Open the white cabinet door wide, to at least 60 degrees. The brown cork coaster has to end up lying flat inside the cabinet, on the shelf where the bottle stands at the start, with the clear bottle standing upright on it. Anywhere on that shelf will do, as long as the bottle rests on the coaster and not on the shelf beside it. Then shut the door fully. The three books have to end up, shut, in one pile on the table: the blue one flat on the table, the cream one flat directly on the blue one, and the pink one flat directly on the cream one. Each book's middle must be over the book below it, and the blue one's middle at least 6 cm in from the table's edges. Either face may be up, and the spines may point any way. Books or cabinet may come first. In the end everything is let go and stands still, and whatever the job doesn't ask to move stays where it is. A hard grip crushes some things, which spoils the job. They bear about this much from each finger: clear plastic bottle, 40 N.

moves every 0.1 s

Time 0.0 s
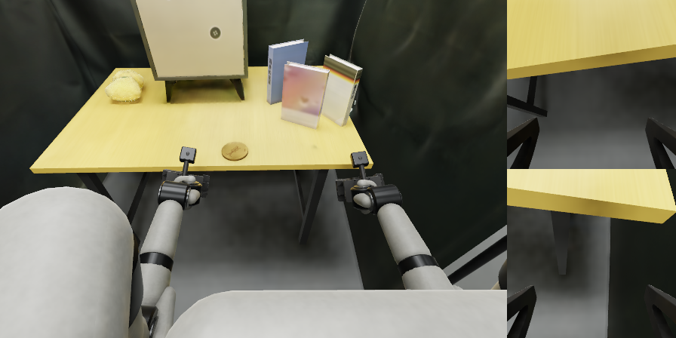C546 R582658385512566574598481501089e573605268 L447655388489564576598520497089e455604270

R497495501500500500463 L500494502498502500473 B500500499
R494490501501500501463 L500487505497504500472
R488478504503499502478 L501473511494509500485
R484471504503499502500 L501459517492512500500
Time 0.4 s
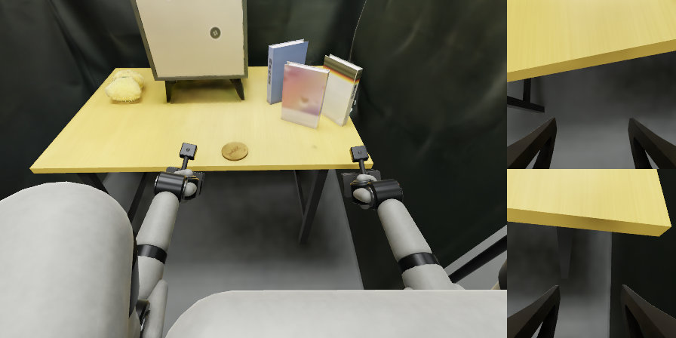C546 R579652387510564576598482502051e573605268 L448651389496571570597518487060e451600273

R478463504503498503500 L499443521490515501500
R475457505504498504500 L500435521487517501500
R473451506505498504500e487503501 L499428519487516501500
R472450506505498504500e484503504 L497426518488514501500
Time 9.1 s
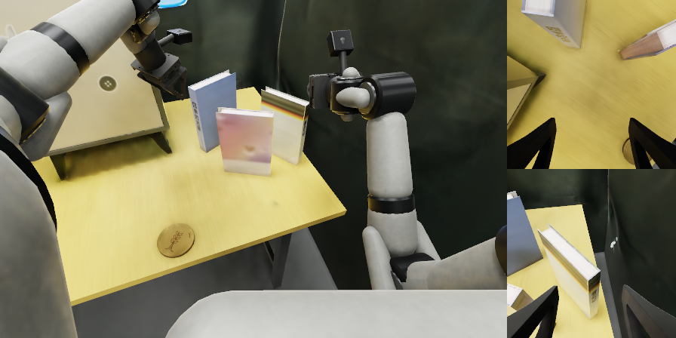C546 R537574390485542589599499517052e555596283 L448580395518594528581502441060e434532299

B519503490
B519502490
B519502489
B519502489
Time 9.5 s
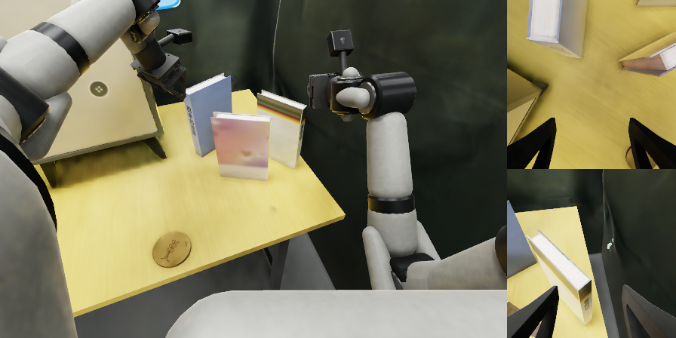C545 R539573393483542589598499518052e559595286 L450579396518594528582502442060e438531300

B520503489
B520503489
B520503490
B519503490
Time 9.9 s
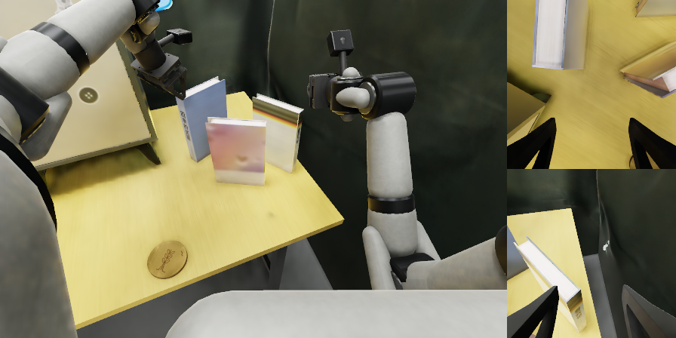C546 R539576390484542589598499517052e557598283 L449582394518594528581502442060e436534298

B519503489
B519503490
B519503489
B519503489
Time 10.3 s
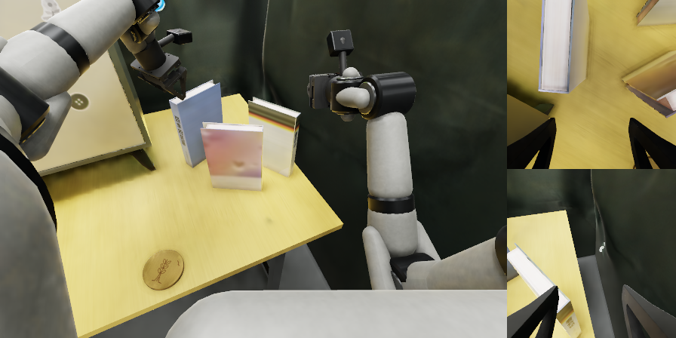C545 R537576388485542589599499517052e555598280 L448582392518594528581502441060e434533296

B519503490
B519502490
B519502490
B519502489
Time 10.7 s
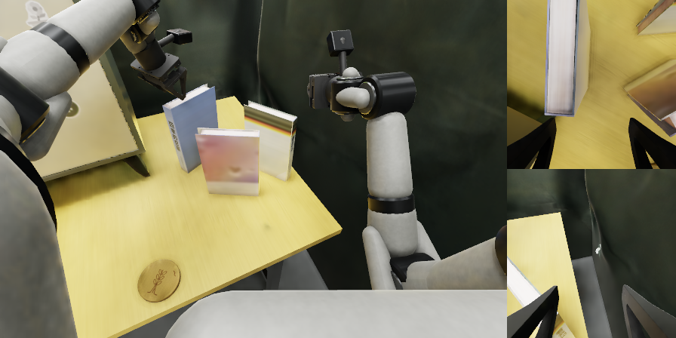C546 R539575393485542589599499517052e558597285 L450581397518594528581502441060e437532301

B519503489
B519503489
B514502493
B509501496
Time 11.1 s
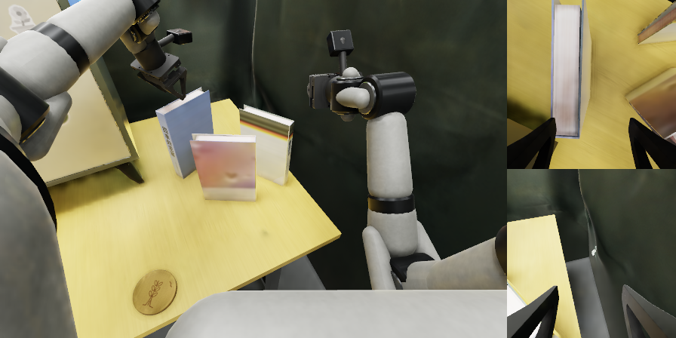C545 R537575393484542589598499518052e557597286 L448581396518594528581502442060e435532300

B505501498
hold
hold
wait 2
L497501500499501500500
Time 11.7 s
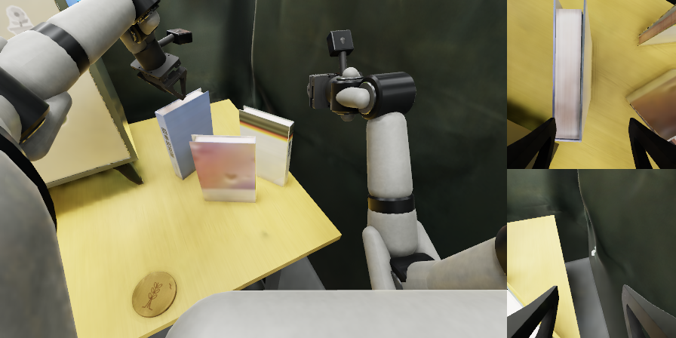C546 R544573395484542589598499517052e563595287 L454579398518594528581502441060e441530302

L494501501
L487503501498502500500
L484506501497503501500
L482510500497502501500
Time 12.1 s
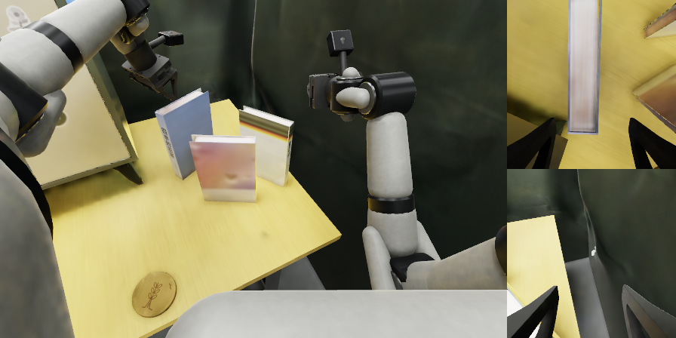C546 R544573395484542589598499517052e563595287 L448580399518595526580501440060e442529303

L487513501
L494520501
L498526501498501500500
L500531501
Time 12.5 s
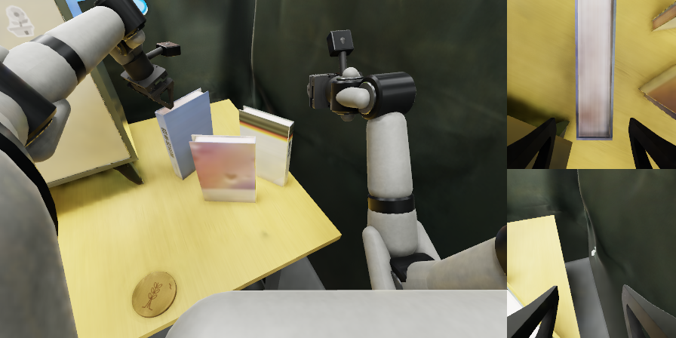C546 R544573395484542589598499517052e563595287 L445588399519595524579500439060e443532303

L502530502
L503527502
L502525502
L501517502
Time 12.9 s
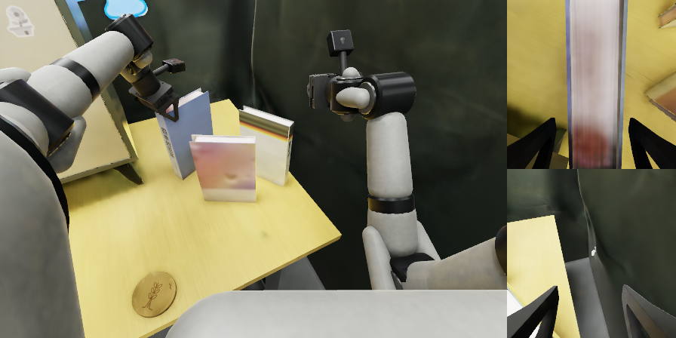C546 R544573395484542589598499517052e563595287 L446597400519595523579500438060e444537304

L501512501
L501505501
L500503500
hold
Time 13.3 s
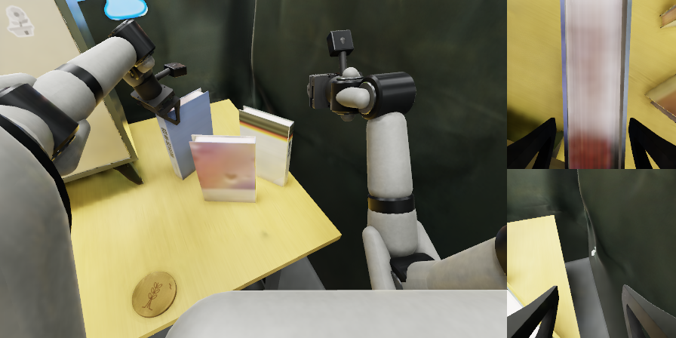C546 R544573395484542589598499517052e563595287 L446599400519595523579500438060e444538305

hold
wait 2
L500501500500500500460
L500500501500500500460
L500500501500500500460
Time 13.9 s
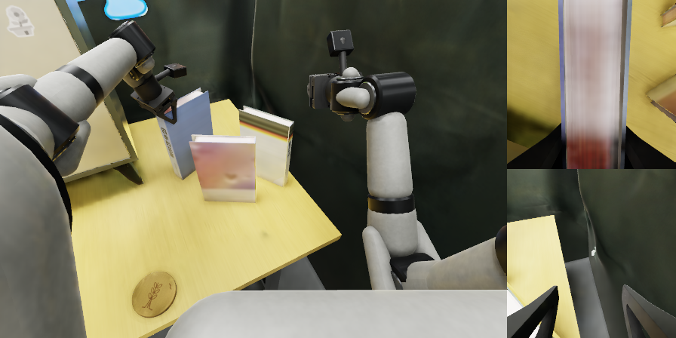C546 R544573395484542589598499517052e563595287 L446600400519595523579499439035e444538305

L500499501500501500466
L500499501500501500466
L501500500500500500466
hold
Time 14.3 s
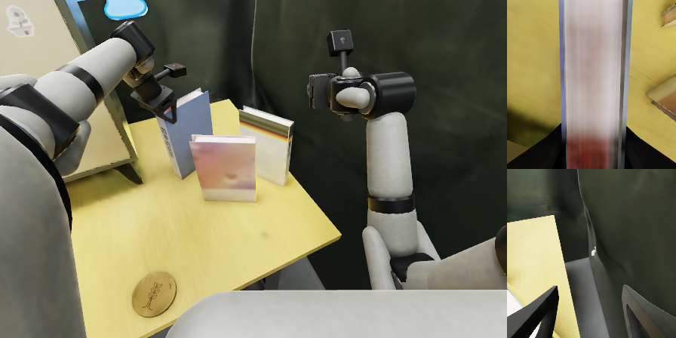C546 R544573395484542589598499517052e563595287 L446600400519595523579499438035e444538305

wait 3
L500496500
L500492499
L499486498
L499480497501500500490
L498473495503499501490
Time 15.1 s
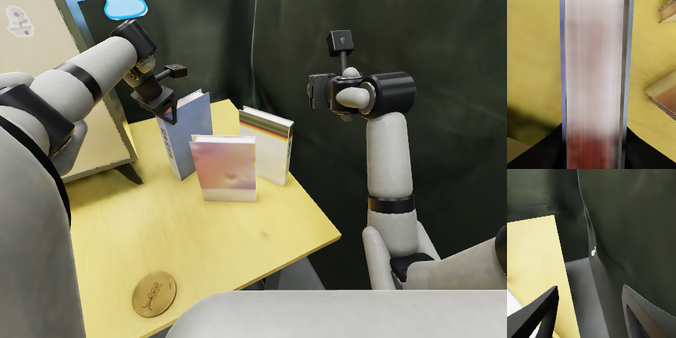C546 R544573395484542589598499517052e563595287 L447599398518596522579499438035e443537303

L497466496505499502490
L497465495508498504490
L497467493509497506490
L497472489509497506490
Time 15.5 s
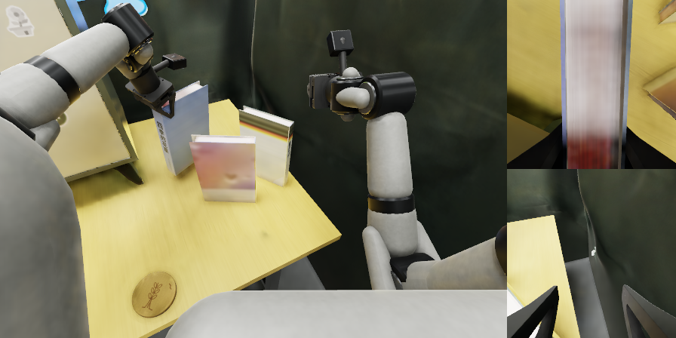C546 R544573395484542589598499517052e563595287 L447591395512595528580507440035e436536299

L495475487509496505490
L491477483509496504490
L488478481509496503490
L483482477508496500490
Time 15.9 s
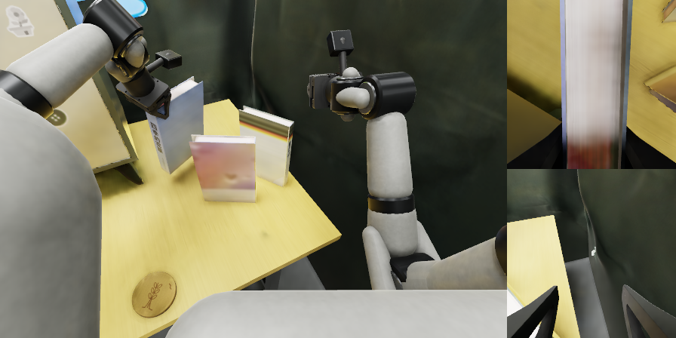C546 R544573395484542589598499517052e563595287 L447586387507593537582516445035e427540291

L481485474507496498490
L478490472504496497490e476503468
L478494472503497497490e478498467
L478495475502497495490
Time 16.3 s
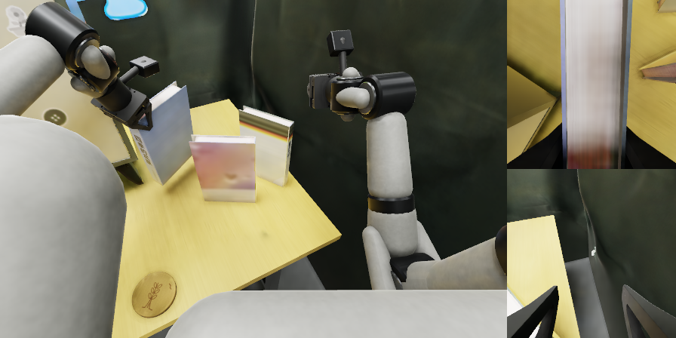C546 R544573395484542589598499517052e563595287 L439585373512591541587511451035e417544277

L478494479503498495490
L480496480502498496490
L484499480500498496490
L487500483500499496490e491490478
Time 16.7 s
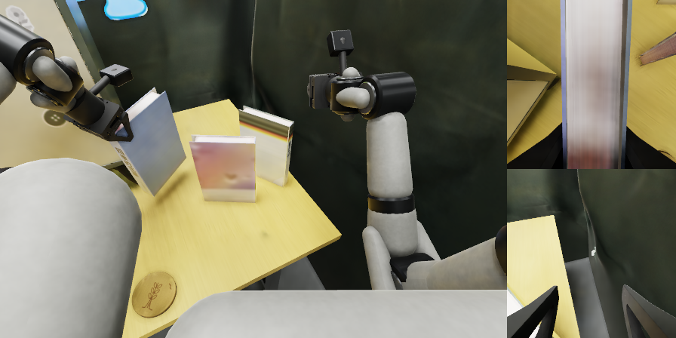C546 R544573395484542589598499517052e563595287 L432586364517590541589503455035e413546267

L489499485500499495490e493490479
L488497486500499496490
L487498487500499497490
L492501485499499495490
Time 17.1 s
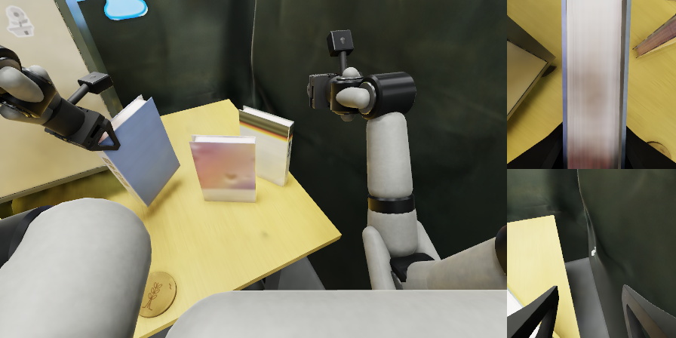C546 R544573395484542589598499517052e563595287 L427587358521589541591498458035e411547260

L492502484498498494490
L490500485499497494490
L491498486500497494490
L488500484501496492490
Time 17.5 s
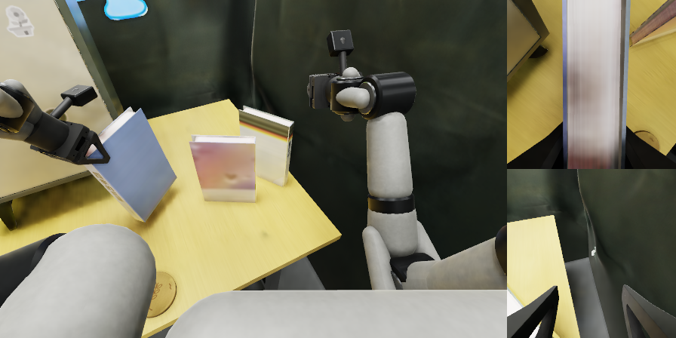C546 R544573395484542589598499517052e563595287 L423590350527588538592488462035e412554253

L488501482500495490490
L487503479500494488490
L487503478501494488490
L485504475502492485490
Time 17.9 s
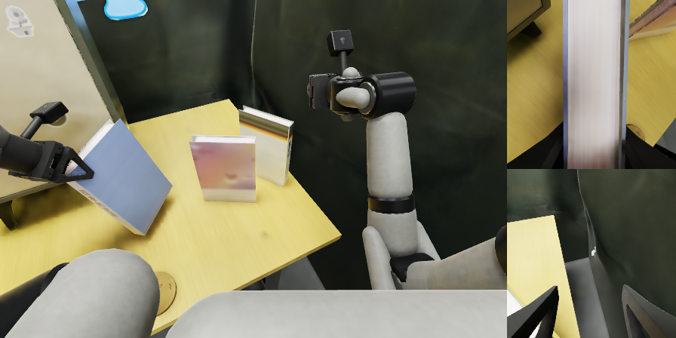C546 R544573395484542589598499517052e563595287 L417593340537583541592473471035e414562244

L484506471501490483490e509516472
L483509466503488480490e513521467
L483511464505487477490
L485512461508486475490
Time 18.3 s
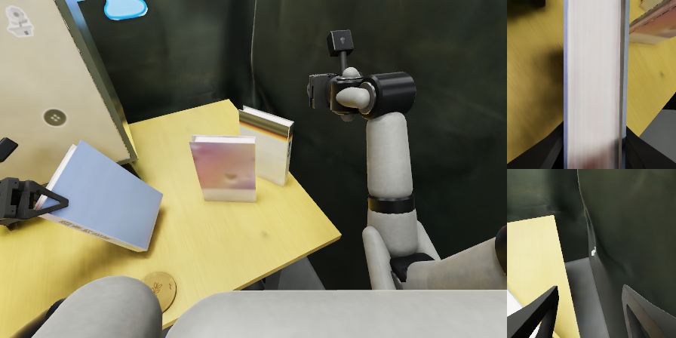C546 R544573395484542589598499517052e563595287 L408601325548571551586450489035e421571231

L484510460511484476490
L484509460513482477490
L485510460513481478490
L485510459514480479490
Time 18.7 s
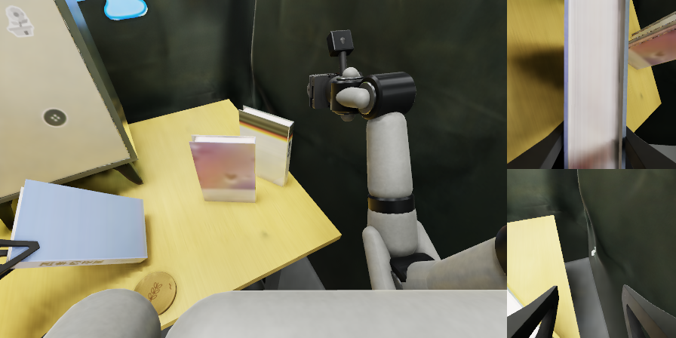C546 R544573395484542589598499517052e563595287 L401609309548553569572430504035e432582218

L486508460516480480490
L487508460516479481490
L487507460516478482490e541525495
L487507460516477484490e540524501
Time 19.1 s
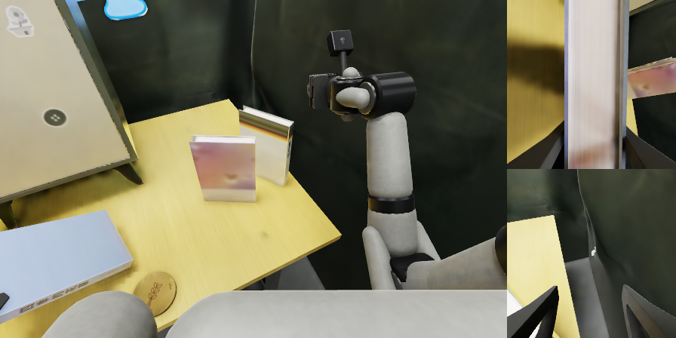C546 R544573395484542589598499517052e563595287 L393620287528531591546413515035e450592211

L487507461516476484490
L488508461516476485490
L487507461516476487490
L487509461516476488490
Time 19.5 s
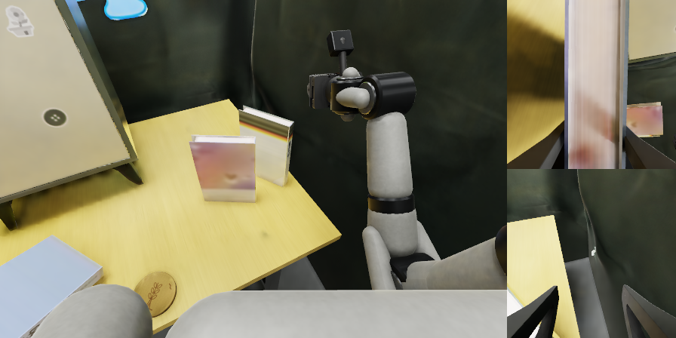C546 R544573395484542589598499517052e563595287 L388631267497516599521404516035e464599213

L487509462516475489490
L488508465515477491490
L489506469514479492490
L489504478513483495490
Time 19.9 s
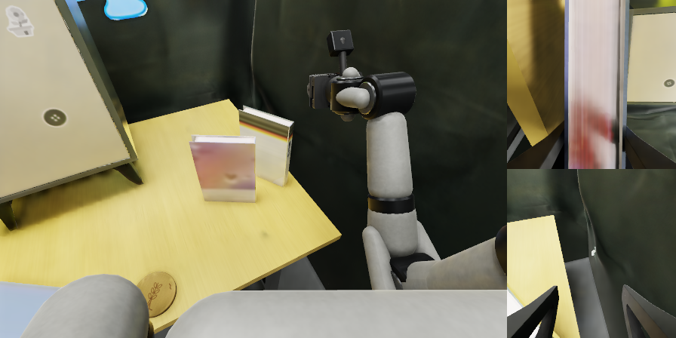C546 R544573395484542589598499517052e563595287 L385641250467510594501401510035e470602218

L490501485512487498490
L491501494509493501490
L492502496505495502490
L494502499503498503490
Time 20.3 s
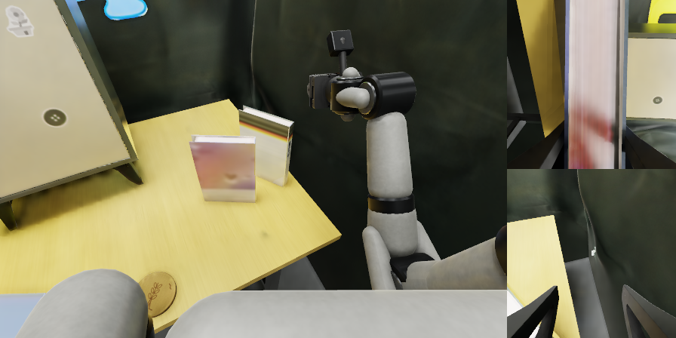C546 R544573395484542589598499517052e563595287 L383646247457503590497400503035e470603221

L494502500502499503490
L495501500
L496499500
L496498500
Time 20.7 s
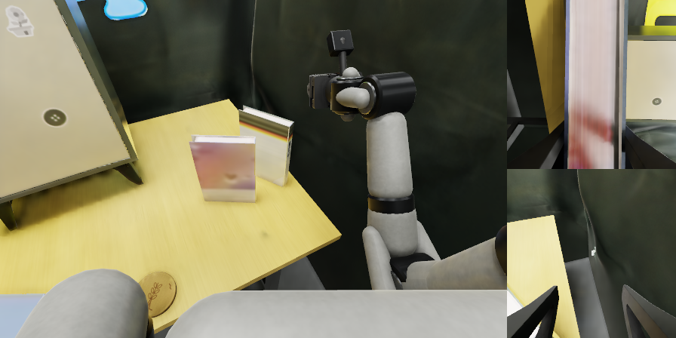C546 R544573395484542589598499517052e563595287 L383647247456501590499400501035e469603221

L497497500
L497497501
L497497501
L497497500
L497497500
L498497500
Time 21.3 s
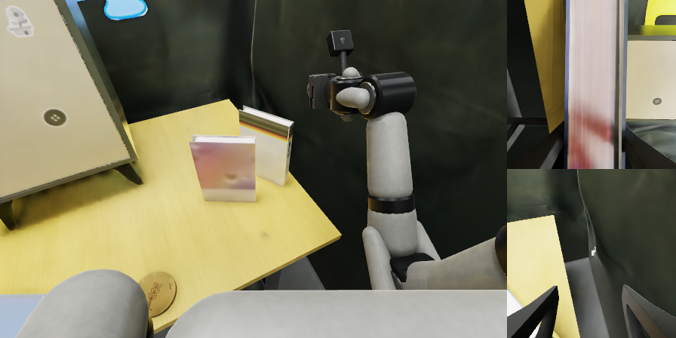C546 R544573395484542589598499517052e563595287 L382647247457501590499400501035e468603221

L499498501
L499498501
hold
L500499500500501500527
L500499500500500500527
L500499500501500500524
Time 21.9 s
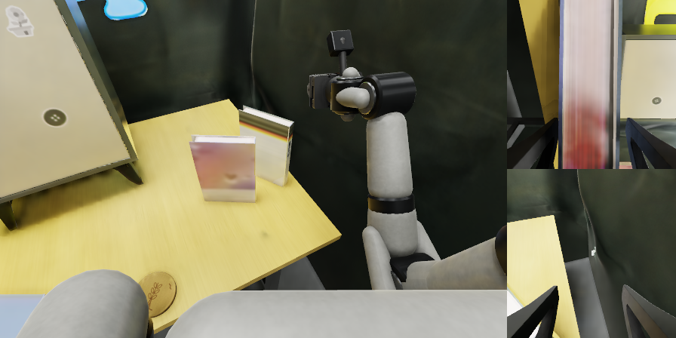C546 R544573395484542589598499517052e563595287 L382647247457501590500400501055e468603220

L501501500500500500506
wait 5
L502500497
L503500494
L507500486
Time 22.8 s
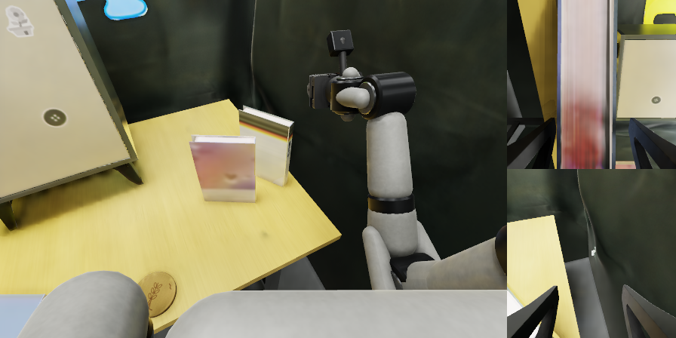C546 R544573395484542589598499517052e563595287 L382646246457501590500400501060e468602220

L510501480
L513501473
L515501469
L515501470
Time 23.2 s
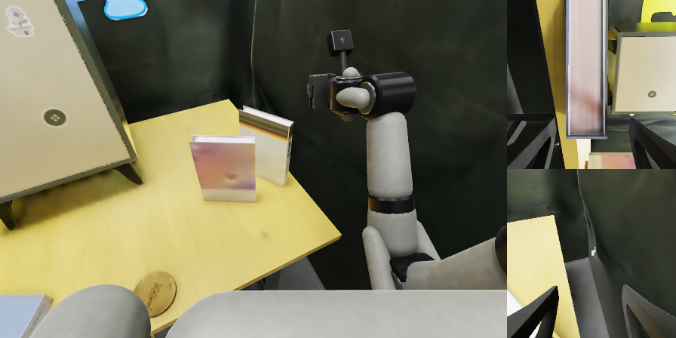C546 R544573395484542589598499517052e563595287 L387646236458501591501400501060e471600213

L513501474
L509501482
L506501487
L504501493
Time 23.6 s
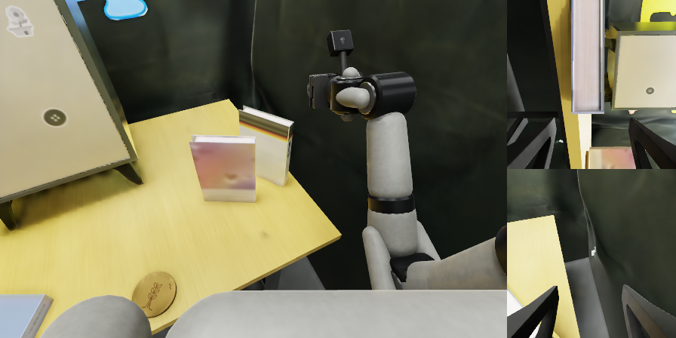C546 R544573395484542589598499517052e563595287 L390646230458501591501400501060e472599209

L502501497
L501501498
L501501498
hold
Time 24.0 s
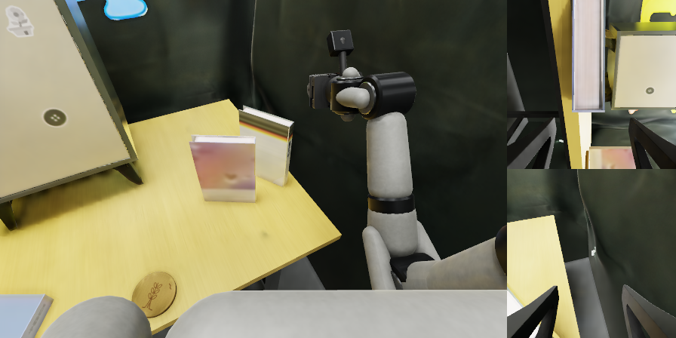C546 R544573395484542589598499517052e563595287 L390646230458501591501400501060e473598209

hold
hold
B499501506
B498502511
